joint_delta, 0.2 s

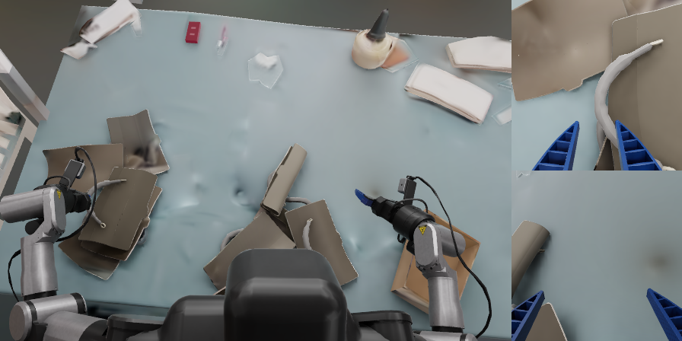R joints 0 -42 -11 -93 108 -52 88, 439 -364 114, 68 31 -67, -8 -87 -49, 102. L joints -16 56 12 -77 -127 -74 -60, 431 535 139, 42 4 -91, -23 -96 -15, 36. Camera 13 16 1252, 41 -1 -91, 0 -100 1

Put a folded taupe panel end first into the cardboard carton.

R367556573581592457625500 L500500500500500500500499
